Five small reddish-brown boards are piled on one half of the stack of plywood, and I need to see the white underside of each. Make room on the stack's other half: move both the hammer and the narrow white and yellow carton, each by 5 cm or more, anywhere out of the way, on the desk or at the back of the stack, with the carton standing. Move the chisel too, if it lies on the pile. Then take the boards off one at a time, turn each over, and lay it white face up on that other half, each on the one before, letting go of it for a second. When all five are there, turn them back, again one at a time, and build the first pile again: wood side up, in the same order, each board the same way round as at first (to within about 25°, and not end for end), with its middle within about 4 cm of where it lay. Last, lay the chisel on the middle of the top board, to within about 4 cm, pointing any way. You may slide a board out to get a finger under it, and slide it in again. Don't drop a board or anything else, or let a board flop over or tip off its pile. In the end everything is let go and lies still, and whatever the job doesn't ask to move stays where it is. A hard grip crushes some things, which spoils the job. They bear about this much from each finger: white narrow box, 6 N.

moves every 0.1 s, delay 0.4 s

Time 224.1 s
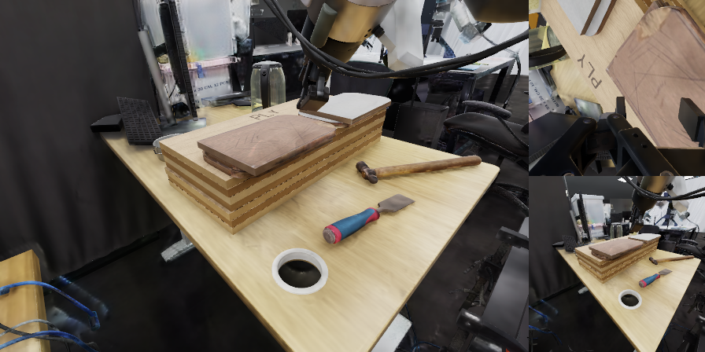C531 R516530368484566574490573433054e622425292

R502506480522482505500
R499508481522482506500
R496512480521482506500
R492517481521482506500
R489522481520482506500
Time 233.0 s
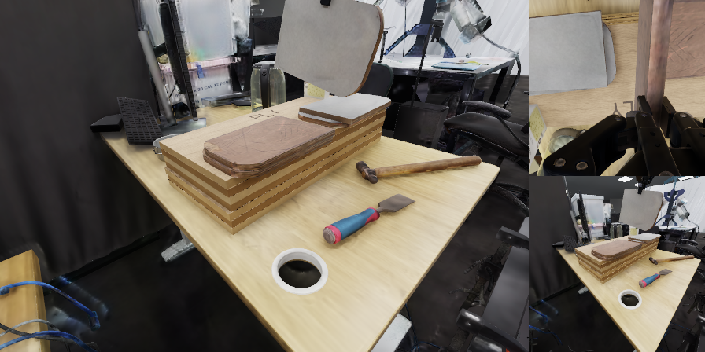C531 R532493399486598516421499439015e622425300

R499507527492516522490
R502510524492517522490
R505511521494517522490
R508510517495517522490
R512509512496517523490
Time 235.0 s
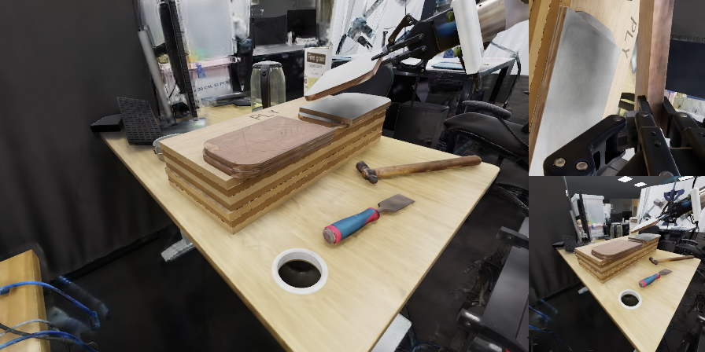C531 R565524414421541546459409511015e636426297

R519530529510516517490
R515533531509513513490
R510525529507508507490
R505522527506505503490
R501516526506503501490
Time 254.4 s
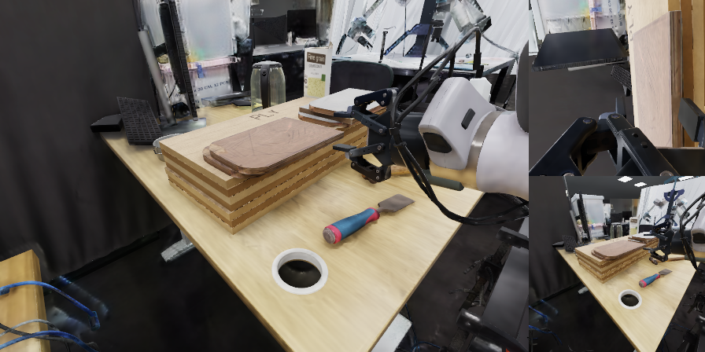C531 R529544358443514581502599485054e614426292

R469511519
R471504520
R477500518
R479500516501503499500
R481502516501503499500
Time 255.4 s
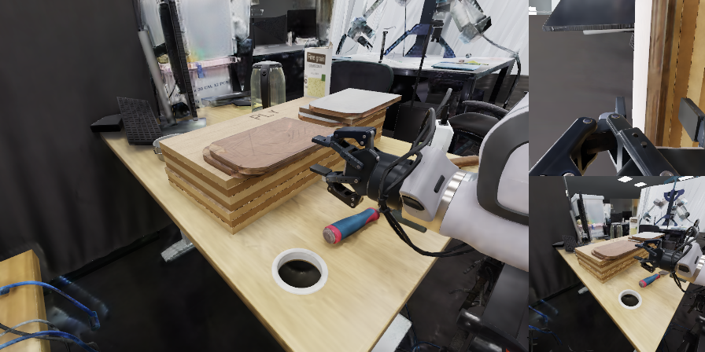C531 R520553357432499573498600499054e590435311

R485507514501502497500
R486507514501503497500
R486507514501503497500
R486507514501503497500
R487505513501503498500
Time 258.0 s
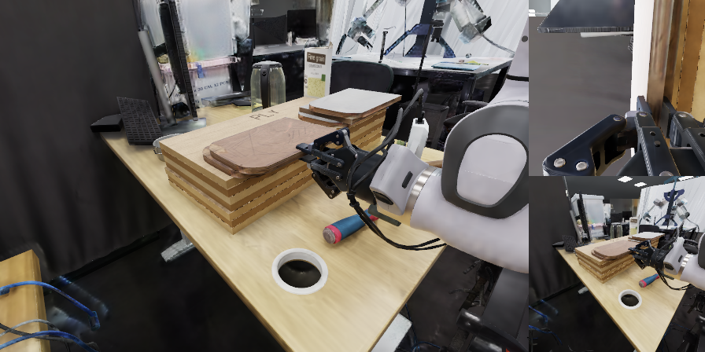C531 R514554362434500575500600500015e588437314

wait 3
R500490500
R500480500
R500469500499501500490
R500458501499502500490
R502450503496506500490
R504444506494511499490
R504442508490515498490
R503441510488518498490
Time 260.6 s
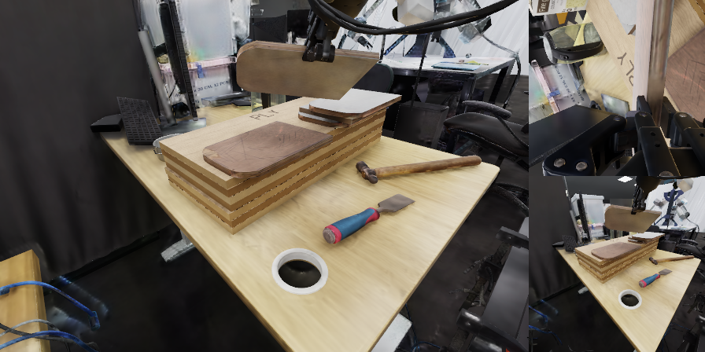C531 R519512377488561579490578438015e627425287

R490486529478519505490
R491488528478519506490
R492490527478518507490
R494492527478518508490
R495493526478518509490
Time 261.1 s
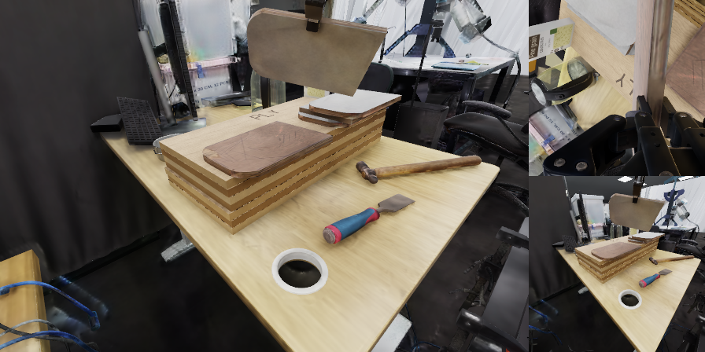C531 R522502385499576565471562427015e626425290

R496494525479518510490
R496495525479518511490
R496497524480517512490
R496499524480517512490
R496500524481517513490
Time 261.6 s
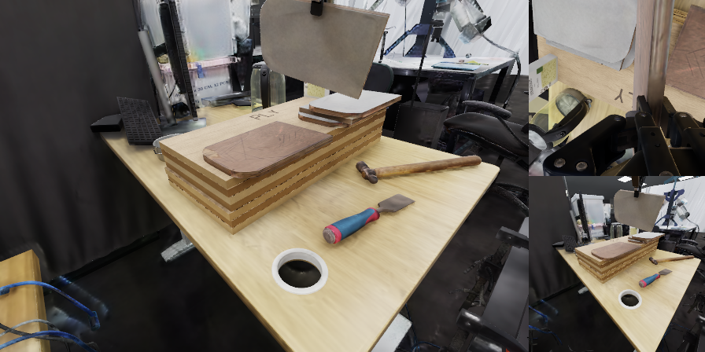C531 R526496393501591542445536425015e623425296

R496501524482517514490
R496503524483517516490
R496504523483517516490
R496505523484517517490
R495505525486517518490
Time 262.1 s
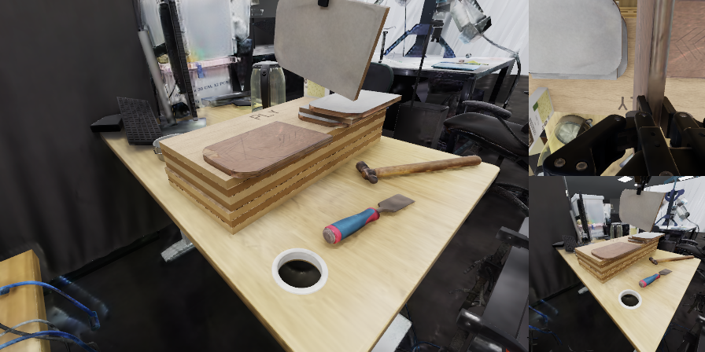C531 R531493401491597524424509435015e621425300

R495507525487517520490
R496510524488518520490
R499514521489518521490
R501516518490517521490
R505516514492517521490
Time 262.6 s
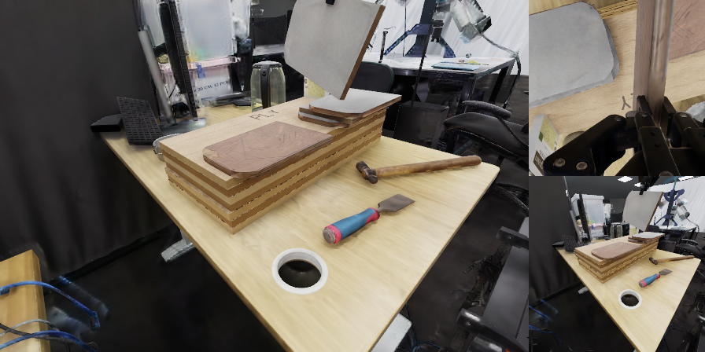C531 R536493408474596512413482454015e622425302

R508515510493517522490
R512514505494517523490
R514514501495517523490
R518515497496516523490
R519516496497516523490
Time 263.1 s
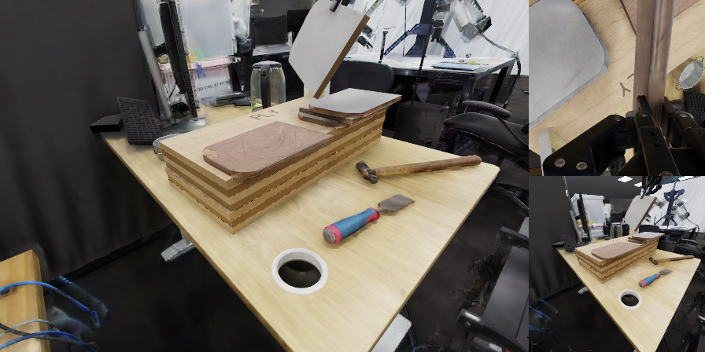C531 R540497416453587512413456478015e625425302

R521517494498516524490
R522517493499517524490
R523517491500516524490
R522517490501516524490
R522517490502515524490
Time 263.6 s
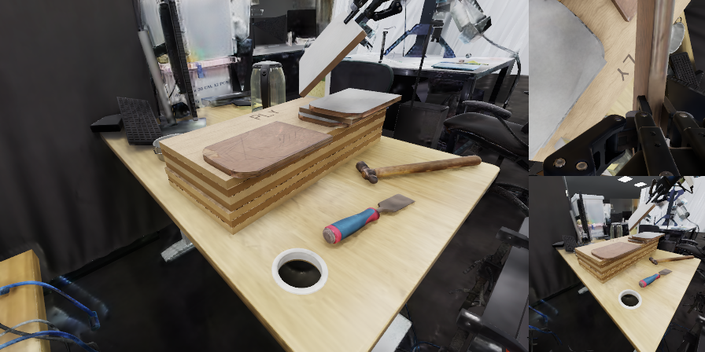C531 R549504419434572523426433497015e631425298

R522517491504515524490
R522518494505515525490
R522517496507515525490
R520516500508515526490
R521516505510515526490
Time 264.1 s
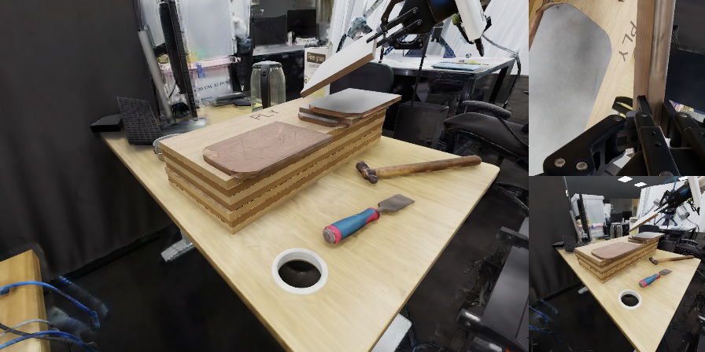C531 R560514416425554538445417508015e637426293

R522518512511516525490
R524523519511517524490
R521529524510515519490
R518533527509513515490
R512526527506509509490
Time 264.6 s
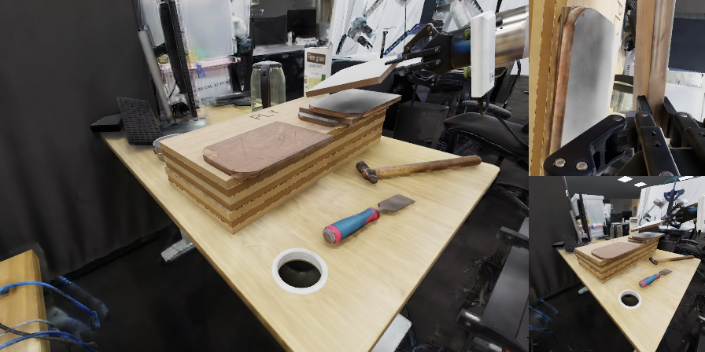C531 R571526410423526558475404510015e640426295

R507525527505506504490
R504520526504504502490
R502510526505503502490
R499507526505502501490
R497506525505502501490
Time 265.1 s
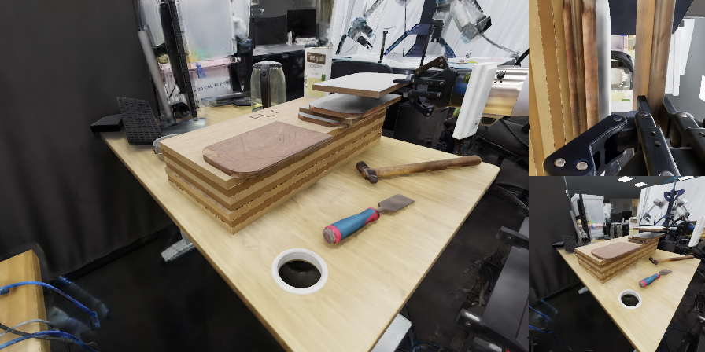C531 R577537411429504570498400504015e629427311

R497505524505502501490
R497505523505501501490
R497505523505501501490
R497505523504501500490
R497504524504502500490
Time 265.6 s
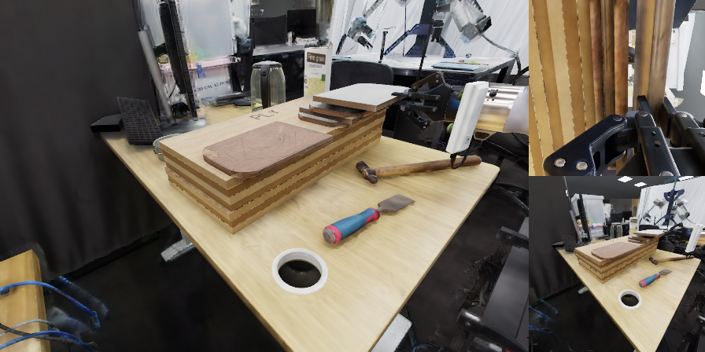C531 R578544412430503572500400504015e620430321

R497502523504502501490
R498501522504502501490
R499501521504501500490
R500500520504501500490
R500500520503501500490
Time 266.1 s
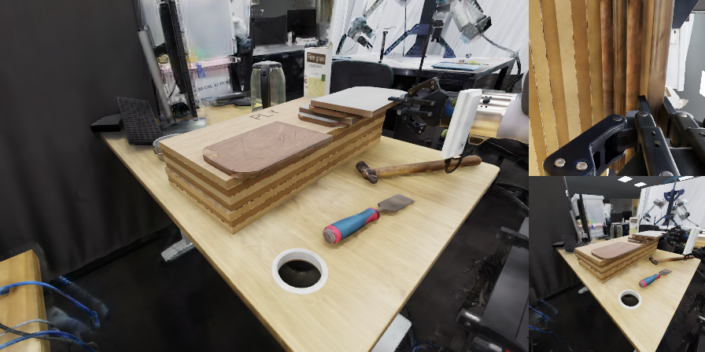C531 R577547413430503571500400504015e616432325

R500499519503501500490
R500499519503501500490
R499499517503501500490
R498500512
R498501505
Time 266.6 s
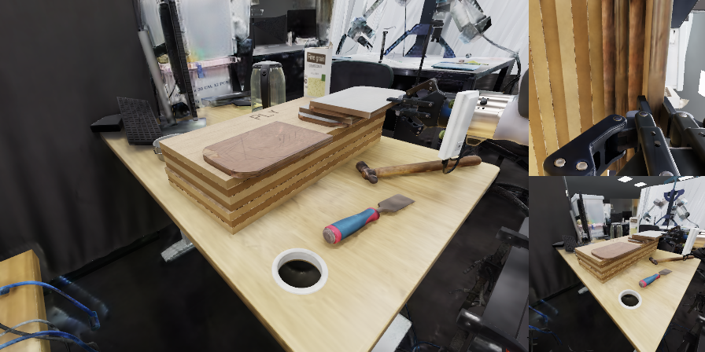C531 R577547414430502572500400503015e615433326

R498501500
hold
hold
hold
hold
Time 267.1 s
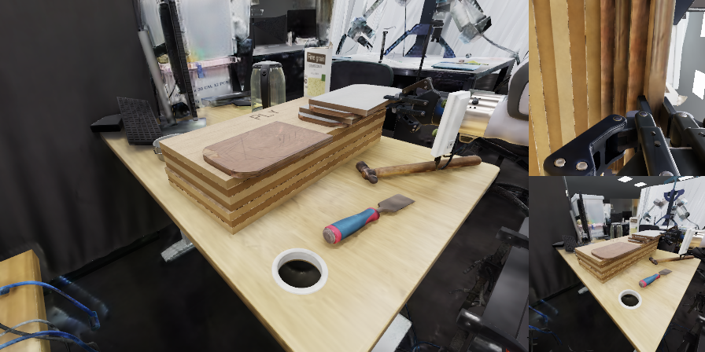C531 R577547419431500572499400499015e612435329

hold
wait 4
R500500498499500500540
R500500498499500500540
R500500498499500500540
R501500499500500500528
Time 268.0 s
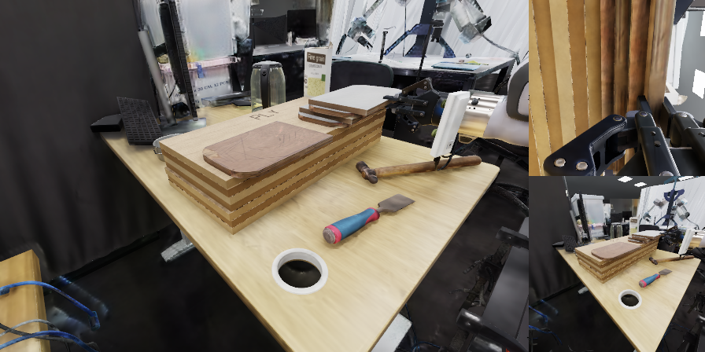C531 R576547419431500572500400500015e611435329

R504500499500501500515
R505500500
R505500500
R505499500
R504499500
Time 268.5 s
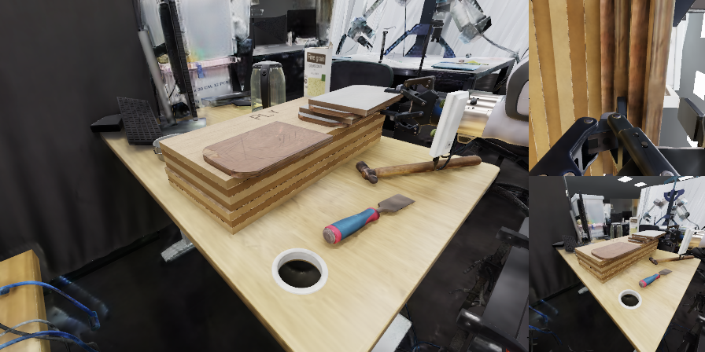C531 R575547419430500572500400500054e611435329

R503499500
R502499500
hold
hold
R506500493
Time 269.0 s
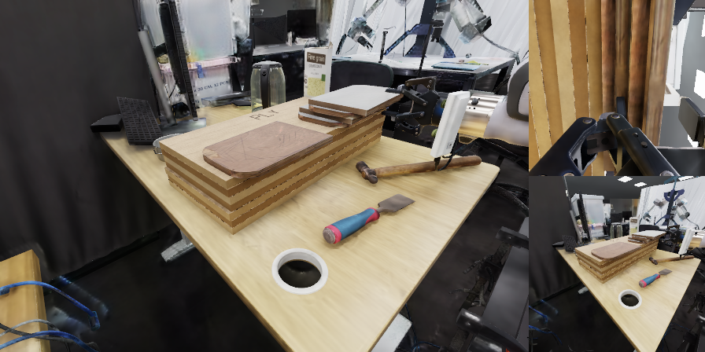C531 R576547418431500572500400501055e611435329

R512500486
R516498479500499498500
R516495475500497497500
R507487474500494491500
R498482476499491486500
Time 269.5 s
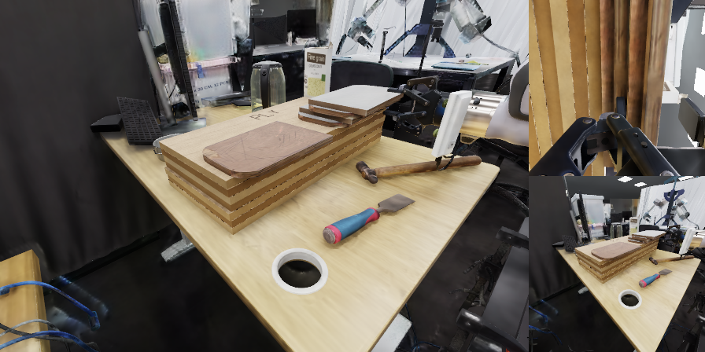C531 R577547418431500573500400501055e612434329

R486473479497489482500
R478464480497487480500
R472460481497485479500
R469459483497483478500
R468463489496482478500
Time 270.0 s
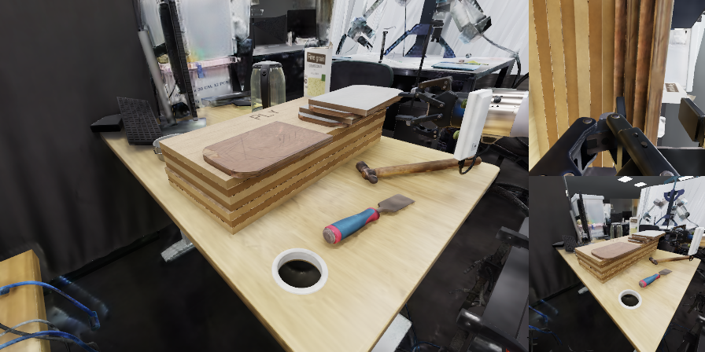C531 R582548411430511570491401506055e621430320

R467468494495482478500
R466473499495482477500
R464478502495482476500
R463481504496482476500
R462482505497482476500
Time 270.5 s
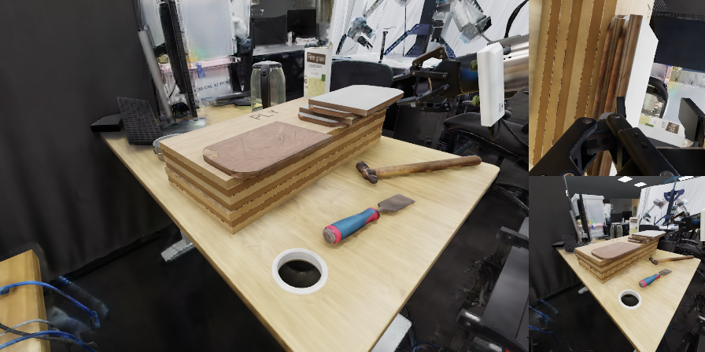C531 R575538404426533558466406510055e641426296

R462483505498482477500
R463485504499482477500
R464489505499482477500
R466494506499482476500
R466499506499481476500
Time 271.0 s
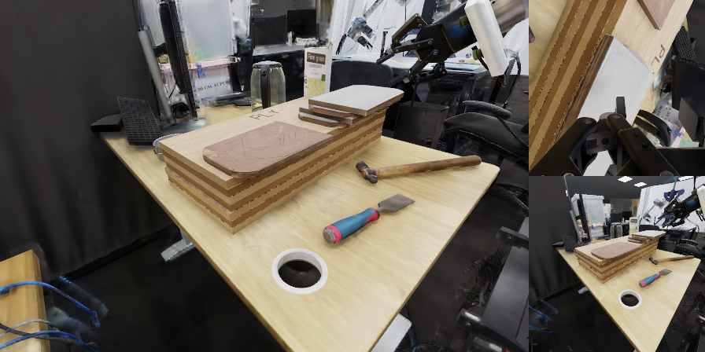C531 R564527403429560537436423503055e644427290

R466504507499481475500
R465508508499481475500
R465510508500481475500
R466511508501481475500
R467512508502481475500
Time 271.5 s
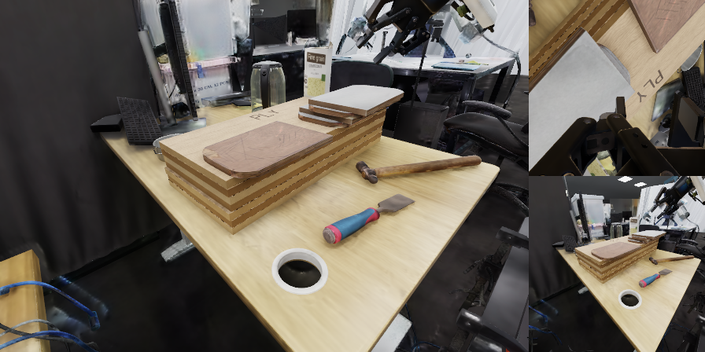C531 R553517402440576526420443483055e639426288

R469513506503482476500
R470513505504482476500
R472515504505482476500
R473516503506482477500
R475517501507482478500
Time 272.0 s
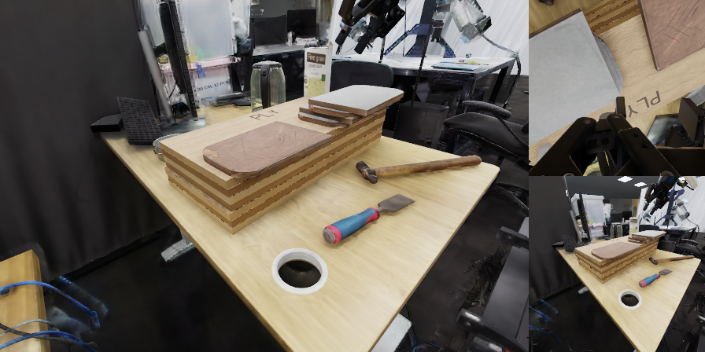C531 R543514402457588521414468460055e630425292

R477519500509482478500
R479520497510482478500
R480521495511482479500
R481523493512482481500
R482524492513482482500
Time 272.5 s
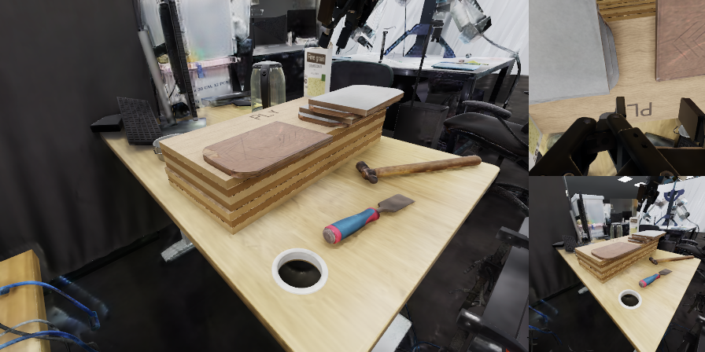C531 R534513401474593526421495438055e625425295

R484527489514483483500
R486529485515483484500
R488531482516482486500
R491532480516482487500
R495531477517482488500
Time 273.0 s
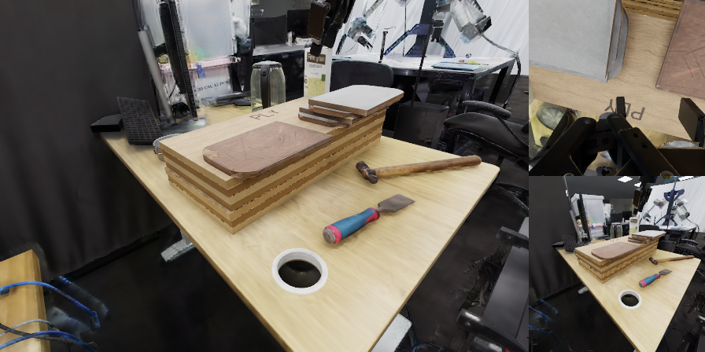C531 R529515398486591539440524424055e622425295

R499530476518483489500
R502528474519483491500
R503527473520483492500
R504527472520483493500
R504527472521483494500
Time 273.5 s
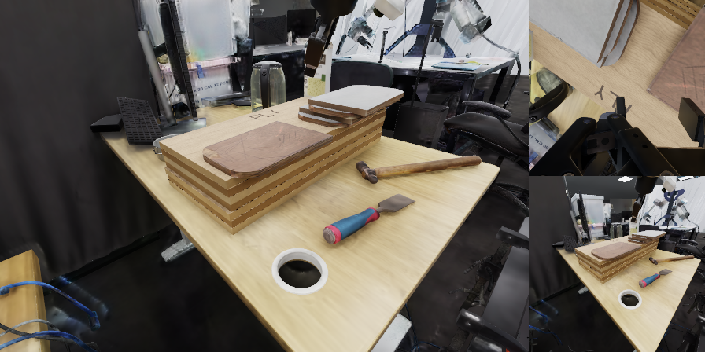C531 R524522391488582556464549421055e621425293

R503527472521483496500
R501526473521483498500
R500525474521483499500
R498523475522484500500
R494524474523483502500
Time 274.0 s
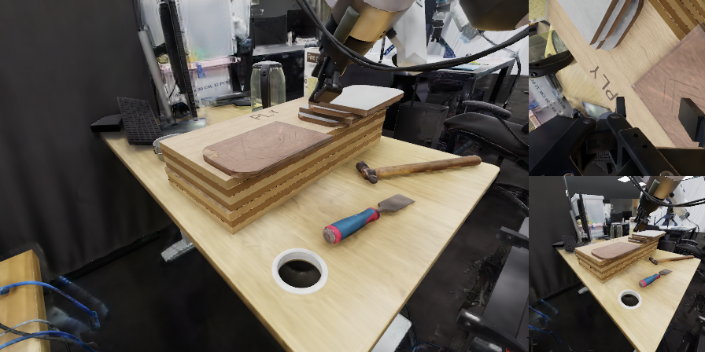C531 R524530382481567571484570430055e621425289

R489525472523482503500
R484529471522482504500
R480533470521481505500
R475537470520481506500
R472542470519480506500
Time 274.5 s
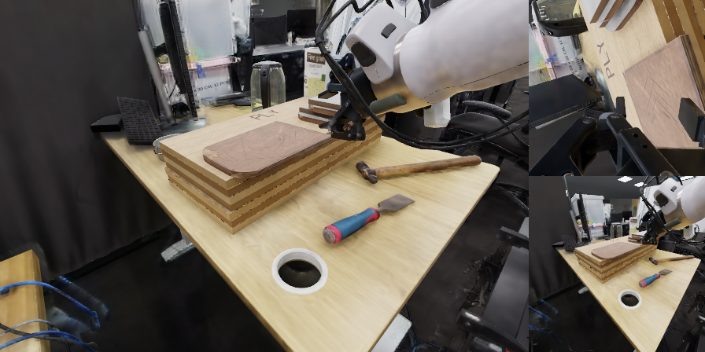C531 R527539372464543583500589454055e618426287

R470544472516481506500
R469546474514483505500
R470541482509487504500
R471536491506490503500
R470526499503494502500e461530532
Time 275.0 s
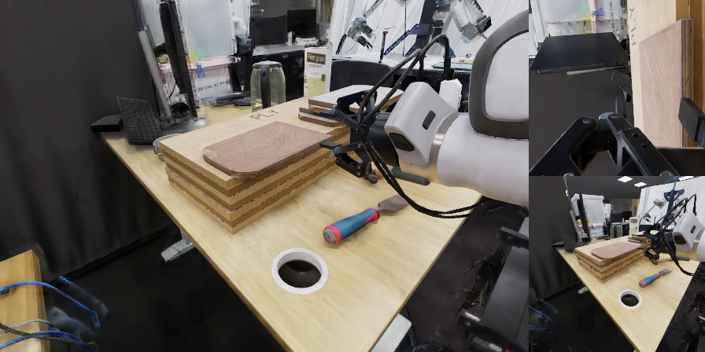C531 R525545364445513583504599487055e608428298

R470515504502496501500e473520516
R471509503502496501500
R475505498501495501500
R479508497501496500500
R481510499500496499500
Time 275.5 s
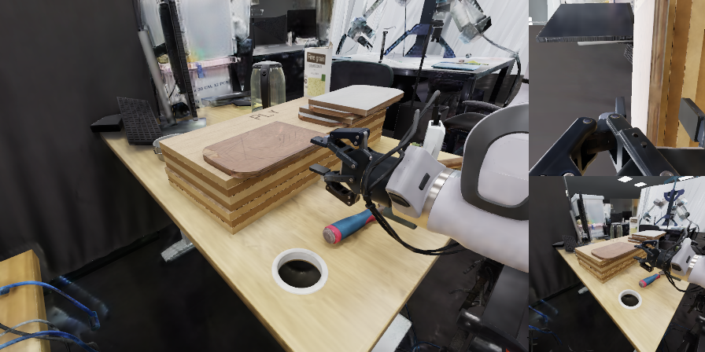C531 R520556362436502577501600498055e591437319

R480511500500496499500e486508501
R479512501499496499500e486509501
R479511499499496499500
R480511496499496500500
R483510495499496500500
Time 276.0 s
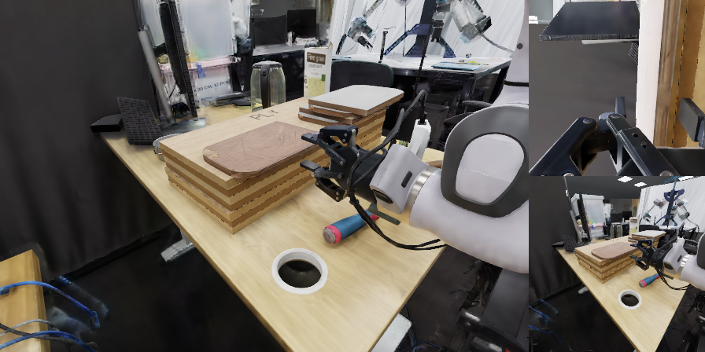C531 R516554364436499577499600500055e589439319

R486511494499496500500
R487512494499496500500
R487512494499496500500
R487512494499496500500
R489512495499497500500
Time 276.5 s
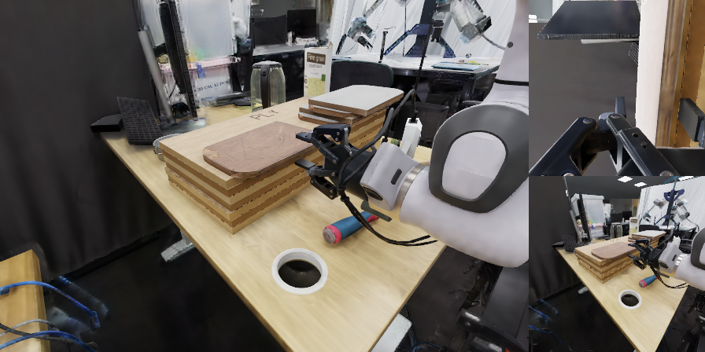C531 R514554366436499576500600501055e588439318

R492510497
R495507498
R498503500
hold
R501496500
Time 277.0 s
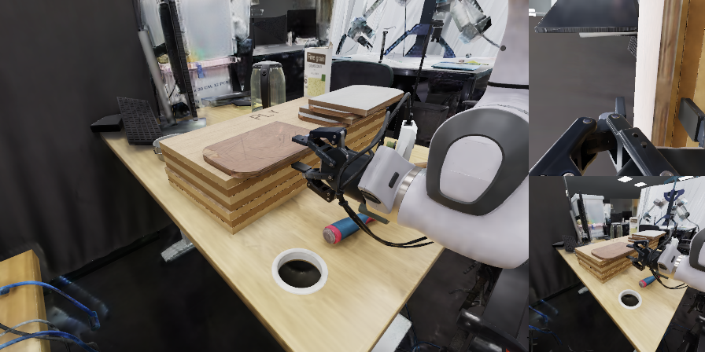C531 R511556365433500574500600500055e587440319

R502495500
R502496499
R502497499
R502497499
R502498499
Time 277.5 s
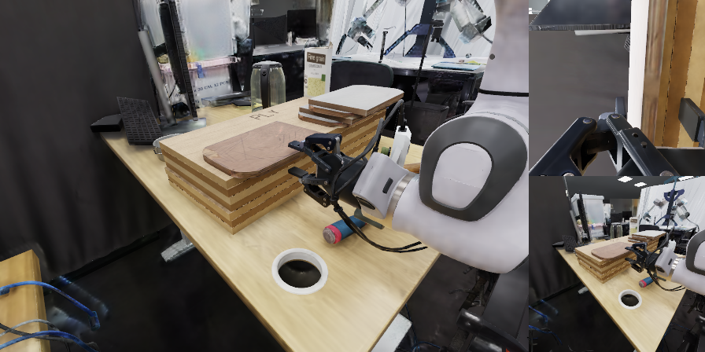C531 R510558365433500574500600500055e585442320

R502498499
R502498499
R502498499500500500460
R502498499500500500460
R502498499500500500460
R502498499500500500463
R502498499500500500480
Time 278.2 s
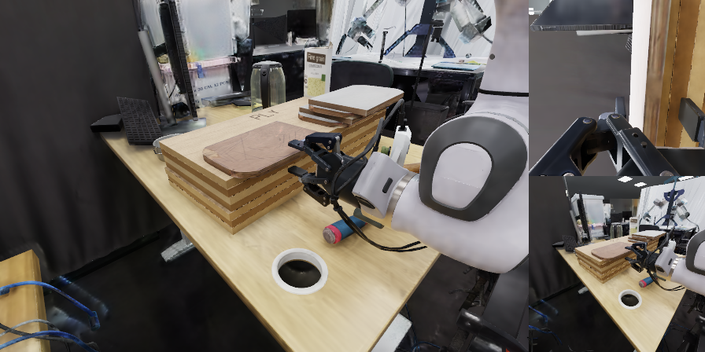C531 R510558365433500574500600500054e585442320

R502499499499500499486
R502499499499500499486
R502499499499500499486
hold
hold
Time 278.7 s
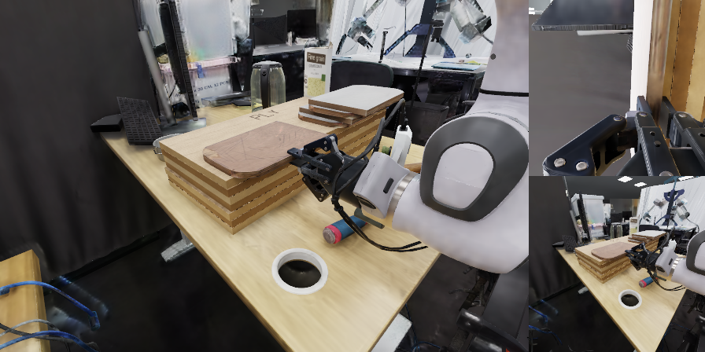C531 R510558365433500574500600500015e585441320

hold
hold
R500489501
R499479501
R499468502500502500490
R500457502499503501490
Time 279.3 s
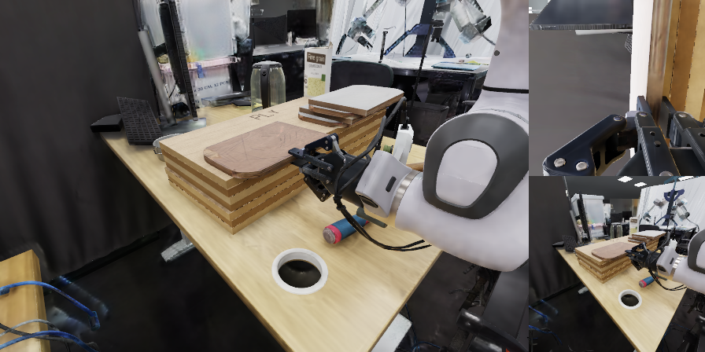C531 R511557364433501574501600499015e586440319

R501446505497507500490
R502439508495511499490
R503434511492515498490
R502430513490517497490
R498430516488518497490
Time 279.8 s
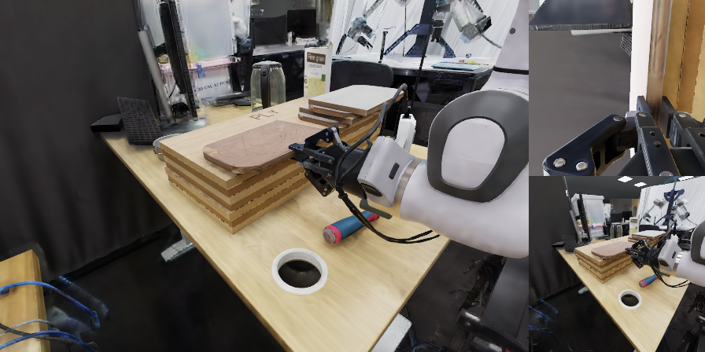C531 R511554364433506574503600495015e592436313

R494431519487518497490
R490435523486518497490
R489439527485519497490
R488443531484519498490
R487446533483518498490
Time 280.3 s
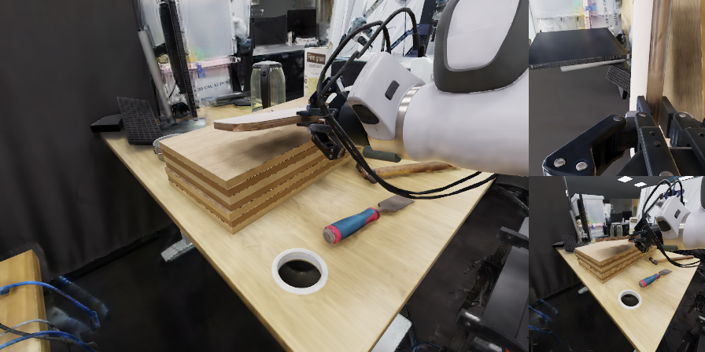C531 R515537366450523584506597476015e613426294

R487451534483517499490
R488454535482517499490
R489458536482517500490
R490462536481517500490
R493465536482517500490
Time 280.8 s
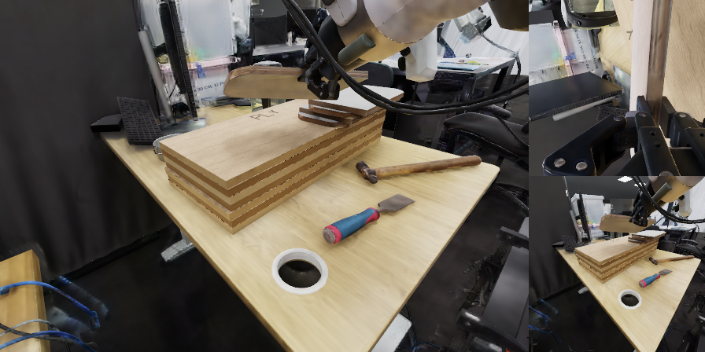C531 R516519371474545585500589454015e625425285

R493470535481518500490
R493475534480517500490
R492480533479517501490
R492483533478517502490
R493485533478517503490
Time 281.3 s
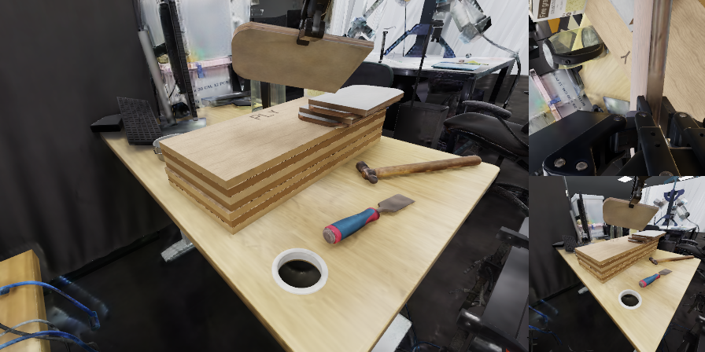C531 R517506380490565576484574435015e626425286

R494487532478516504490
R495488531479516505490
R497490530479515506490
R499492530479515507490
R501494531479515508490
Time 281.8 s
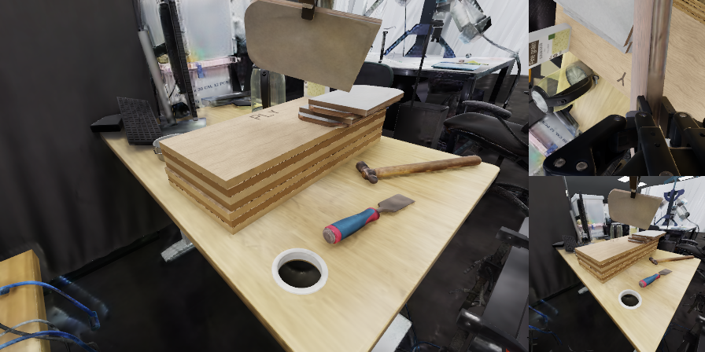C531 R520498387500580560464556426015e624425290

R503495531480516509490
R503497531481515510490
R503498530481515511490
R503500530482515513490
R503501530483515513490
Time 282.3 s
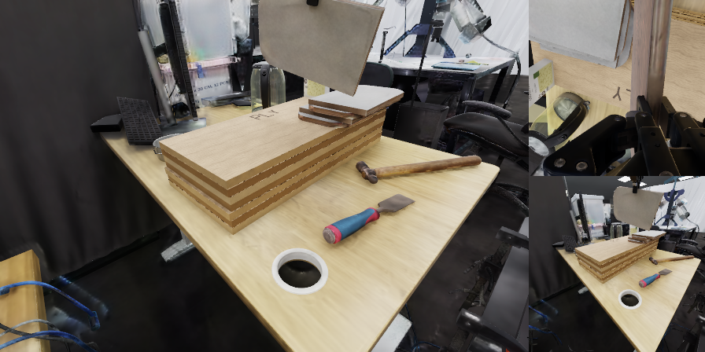C531 R524492394499593538439529427015e621425296

R504503530484515514490
R504504529484515515490
R503505529486516516490
R503506530487516517490
R504508529489516518490
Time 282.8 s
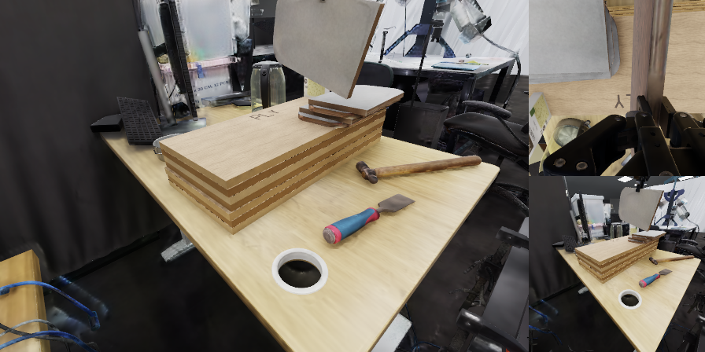C531 R530491401487597520420502439015e620425300

R506511527489517519490
R508513524490517519490
R511513521491516520490
R514513516493516520490
R518512512495516521490
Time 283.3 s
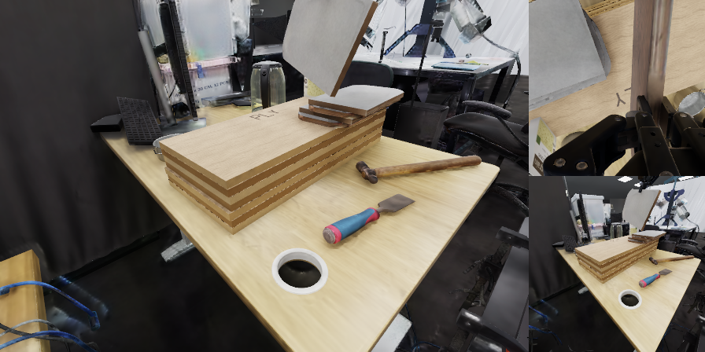C531 R534491408469594510412475460015e622425301

R521512508496515521490
R524513505497515522490
R526514502499515522490
R528515501500515522490
R529516498501515521490
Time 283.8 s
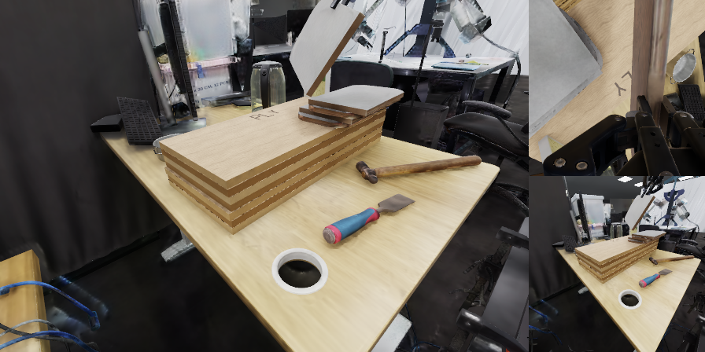C531 R540496415448584512415450485015e625425300

R529516496502515521490
R529516494503515522490
R529515493504514522490
R529516493506514522490
R529515494507514522490
